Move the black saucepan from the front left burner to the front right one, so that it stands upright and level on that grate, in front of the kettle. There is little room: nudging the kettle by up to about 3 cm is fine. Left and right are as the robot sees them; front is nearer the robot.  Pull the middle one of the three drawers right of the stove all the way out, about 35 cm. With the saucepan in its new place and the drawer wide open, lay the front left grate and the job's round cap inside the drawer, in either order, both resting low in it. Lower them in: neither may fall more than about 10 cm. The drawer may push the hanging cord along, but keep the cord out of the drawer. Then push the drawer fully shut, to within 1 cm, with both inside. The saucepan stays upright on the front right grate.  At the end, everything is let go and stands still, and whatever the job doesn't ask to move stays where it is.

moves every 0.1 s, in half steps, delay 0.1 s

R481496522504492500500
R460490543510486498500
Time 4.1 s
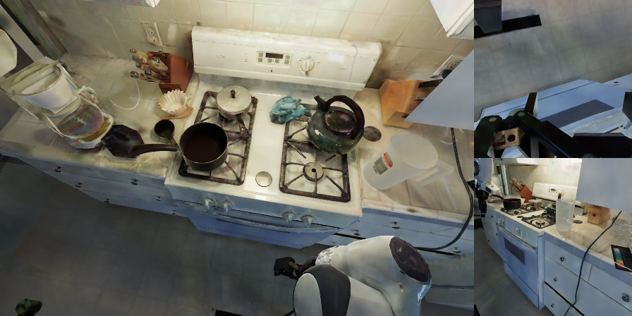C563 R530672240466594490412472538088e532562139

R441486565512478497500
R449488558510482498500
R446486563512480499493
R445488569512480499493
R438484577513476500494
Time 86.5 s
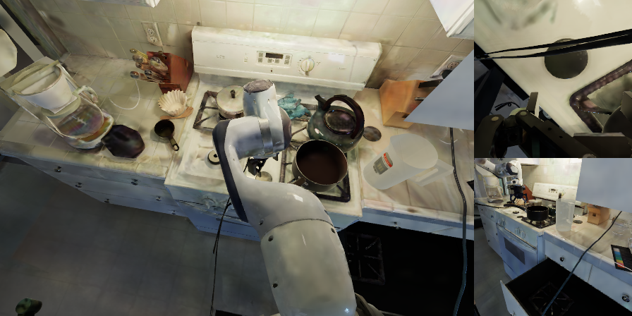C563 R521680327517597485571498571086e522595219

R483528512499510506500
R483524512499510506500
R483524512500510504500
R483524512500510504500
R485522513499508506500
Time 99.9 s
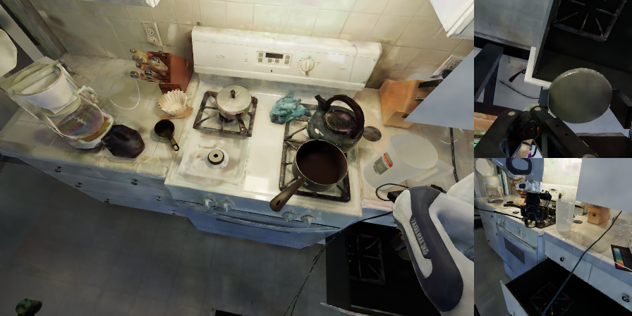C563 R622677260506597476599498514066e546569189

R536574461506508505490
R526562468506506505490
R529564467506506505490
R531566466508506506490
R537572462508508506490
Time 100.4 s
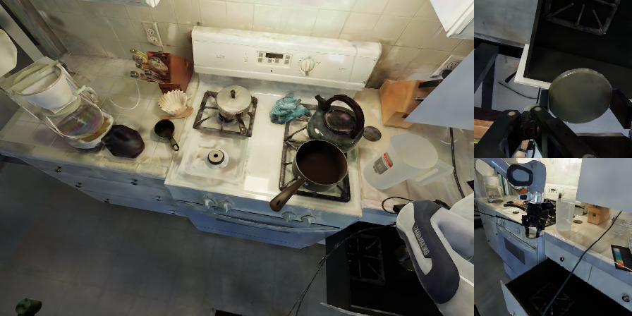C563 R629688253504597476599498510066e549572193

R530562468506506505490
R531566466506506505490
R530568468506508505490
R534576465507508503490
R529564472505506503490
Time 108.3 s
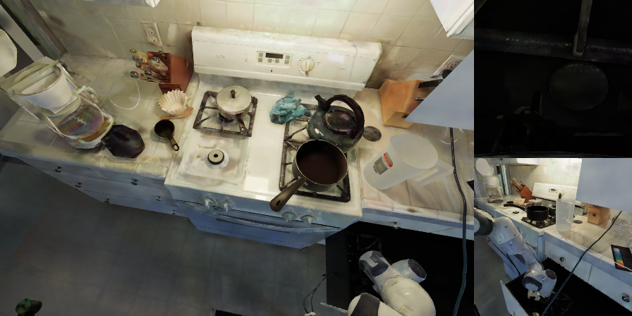C563 R651809229484596476598513489080e589657211

R500330520
R494328508496498505500
R486332496501498503488
R485334489506498501488
R480336477512500497473
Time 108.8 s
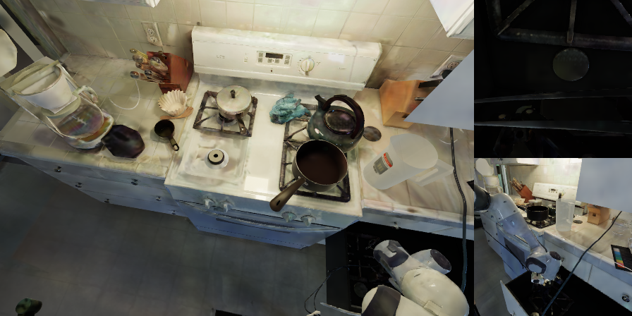C563 R652780235486596477599512489068e586631214

R480336473516500494482
R477336465519500491464
R475336459522502490473
R472350436526504488468
R469364415530506488477
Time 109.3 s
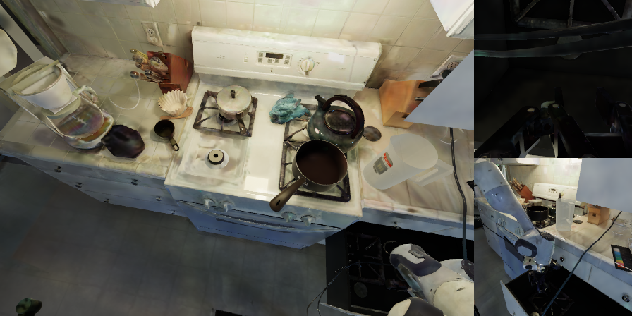C563 R650752230492599487599507490030e580604207

R470402398527506490481
R473434392523506493490
R481456394521506492494
R493474430518506495500
R497482435516504494495
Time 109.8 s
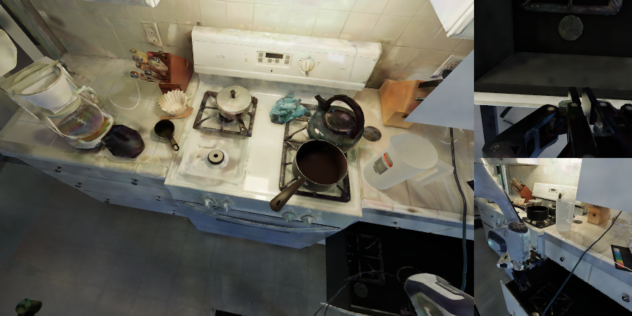C563 R644741211496600499599504488010e576586194

R504484435516504494495e506476454
R504486425519506493500
R510488441514506493500
R511502439517506492495
R513516440519506491495
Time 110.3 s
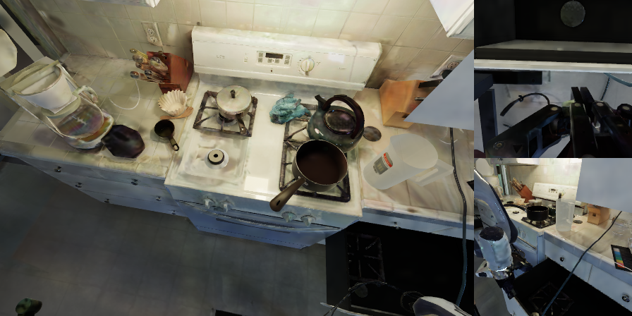C563 R641740198498600506599503487004e579582185

R513526440519506491500
R519550458519506493500
R526564481516504494500
R531576504513504495500
R534566512509504495500
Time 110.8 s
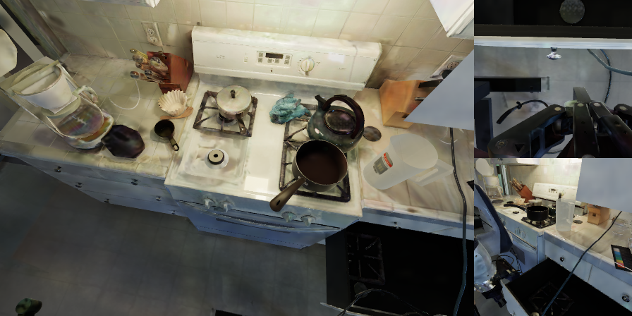C563 R638747191501599516599501487000e585584177

R538564518508504497500
R539558516508506497500
R542554515508506497500
R541550511506506496500e545552499
R540546508506506496500
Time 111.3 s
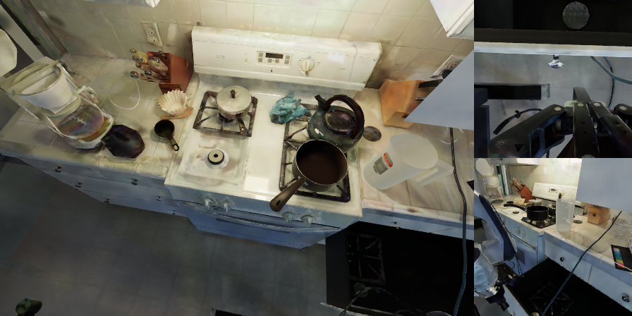C563 R638754193501598519599502488000e592590176

R539542507506508496500
R537540506506508496500
R535538505506508496500
R536538504506506496500
R534534503504506497500
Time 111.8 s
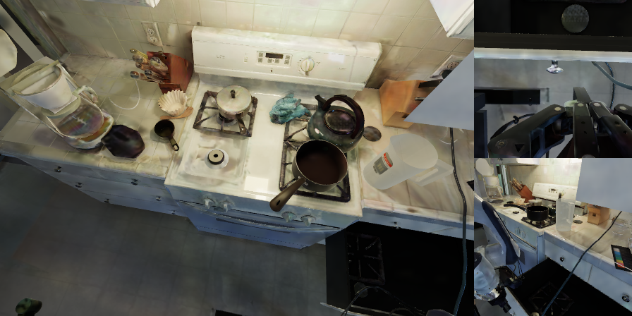C563 R639758195502598521599501487000e596594175

R535528501504506497500
R533524500504508497500
R533520500504508497500
R531518499504508497500
R531518499504506497500
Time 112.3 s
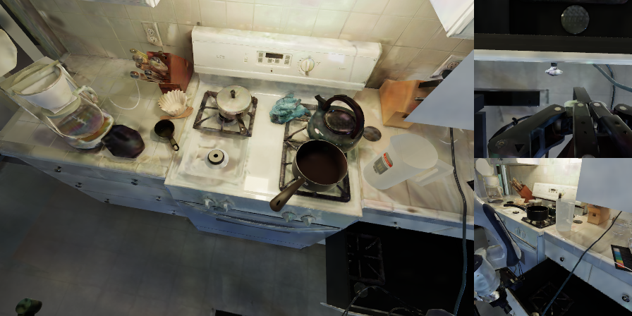C563 R640760195502598521599501487000e597596174

R528518497504506497500
R521514499
R513508500
R505502503
R500498504
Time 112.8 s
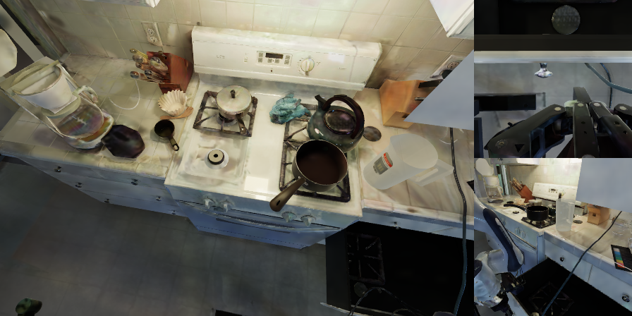C563 R644762195503597523599500484000e599598174

R496494505
R496494500
R496494498
R497494496
R497494496
R497494496
R496494498
R496494498
R498494508
R500496520503500499500
R503496532504500500500
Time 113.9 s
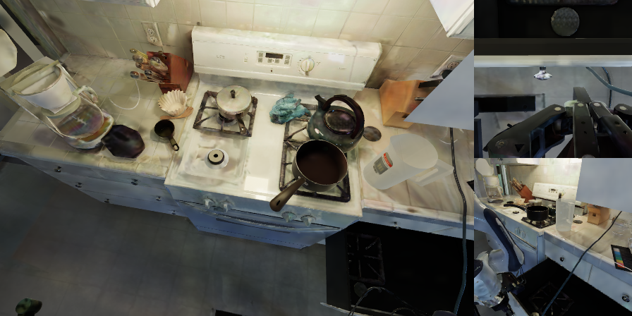C563 R644762196504597523599500484000e599599174

R504498539507500499500
R506500543509500500500
R510500544510500498500
R515502549512500499500
R517504554514500498500
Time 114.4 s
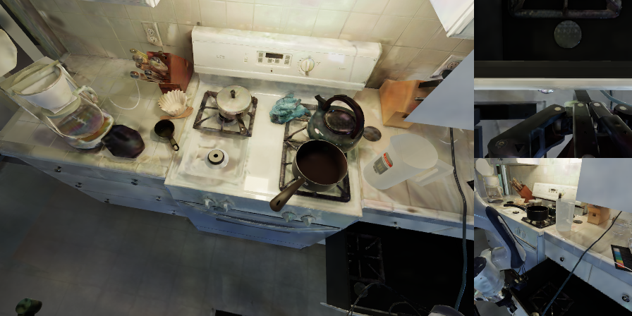C563 R643761201504597526599500485000e599599174

R523506575519500498500
R525508593521500497500
R529508613523500498500
R531508627526502497500
R528508615523502498500
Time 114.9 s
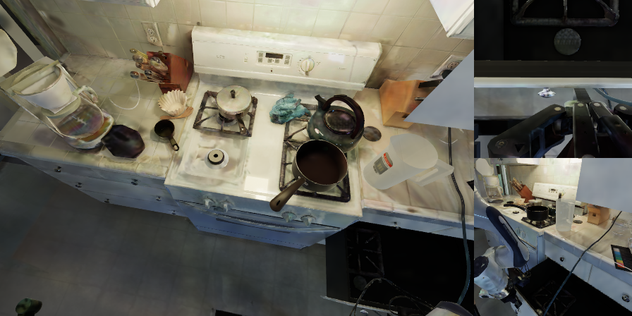C563 R644760212506594534599500485000e601600173

R529508617525502498500e521542508
R530510616525500498500
R531512614526500497500
R531514618528502497500
R531512623528502497500
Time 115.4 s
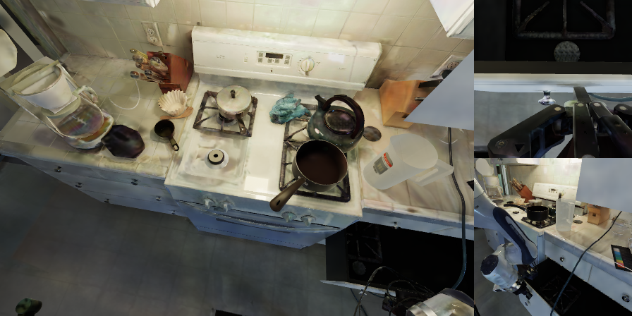C563 R647760229507590544599499485000e603605174

R532512630529502498500
R529512604525502498500
R529512604525502498500
R528510606525502498500e513550524
R529512613525502498500e512554530
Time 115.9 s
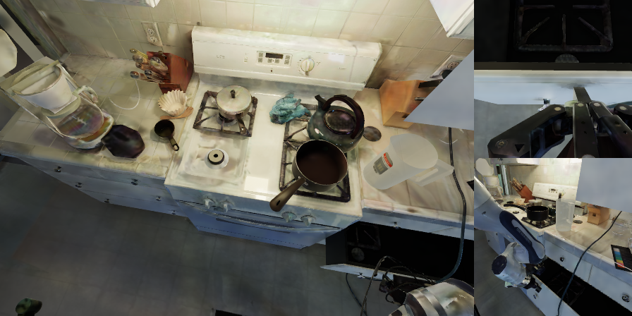C563 R650760245509584554599500485000e605611176

R527512594521502499500
R528510601521502497500
R528510606523502498500
R530510616526502497500
R526510596523502498500
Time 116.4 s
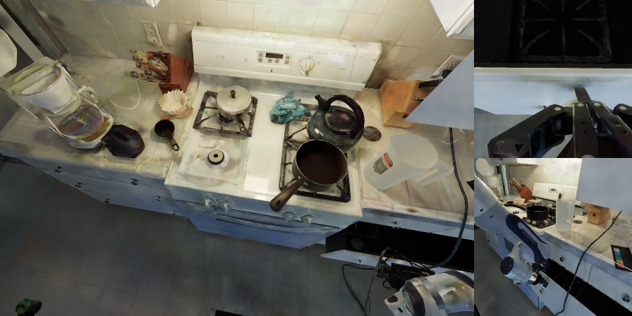C563 R652760260510577563599499485000e606616180

R528510601523502498500
R528508606521502499500
R528510606521502499500
R529510608518502500500
R527510603513504500500
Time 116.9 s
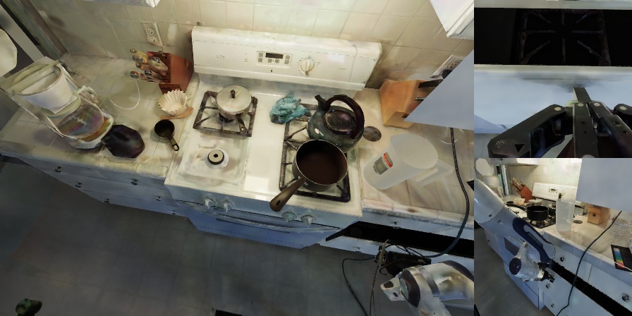C563 R654760273510572569599499486000e606622184

R525510589511504501500e490550546
R523510577508504502500
R521510563505504503500
R518514551505504504500
R516516541503504504500
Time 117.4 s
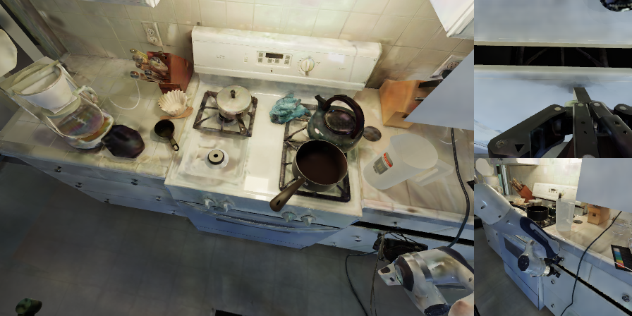C563 R656759285512569572599498486000e605626190

R517518534
R515518529
R515518529
R515518529
R515518529
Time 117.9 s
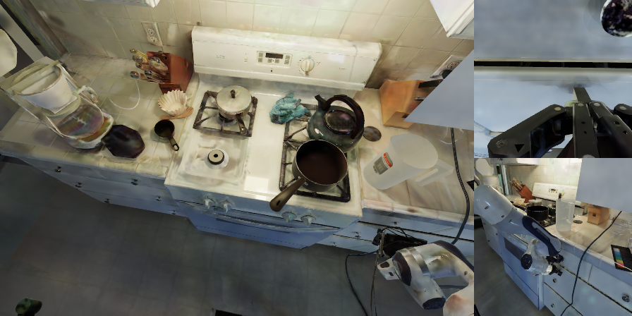C563 R657759289512568572599499485000e604628192

R515518525
R513518519
R513518515
R512518512
R513518510
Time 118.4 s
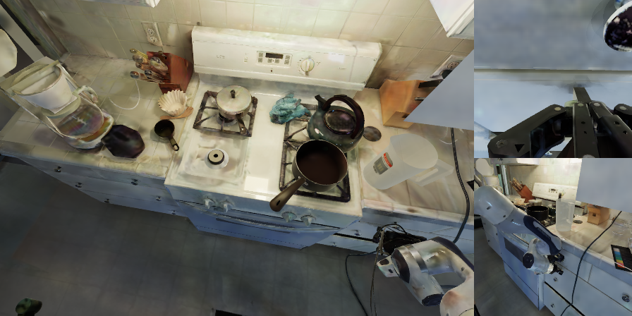C563 R657759290512568572599499485000e603630194

R513518510
R510518511
R506514511
R501508512
R499502513
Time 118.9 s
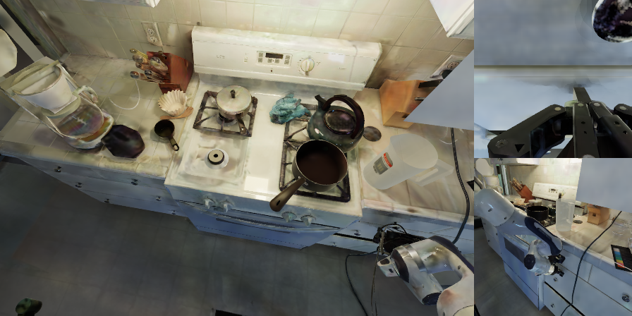C563 R659762290512569571599499484000e603631194

R497496512
R497494512
R496494514
R496494514
R496494514
R496494514
R496494514
R496494514
R492488483
R490480456
R489480453
R484468426504498502514
R477456403504498502512
